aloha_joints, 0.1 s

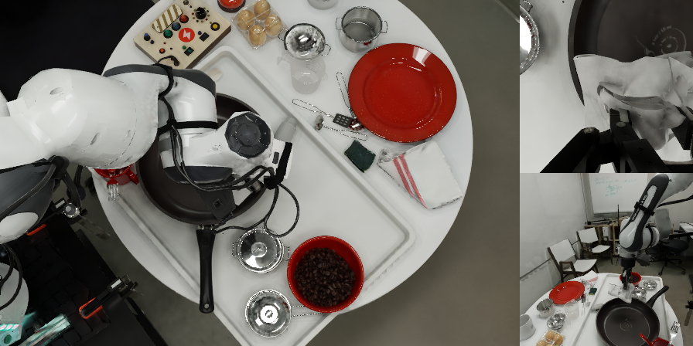R joints -12 27 0 -129 24 156 -28, 521 -89 188, 4 17 -99, 9 98 17, 33. Camera 305 -415 1409, 19 23 -96, 77 -64 0
[-0.203, 0.480, 0.003, -2.258, 0.414, 2.718, -0.486, 0.40]

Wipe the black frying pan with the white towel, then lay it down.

[-0.210, 0.493, -0.037, -2.160, 0.384, 2.611, -0.463, 0.00]
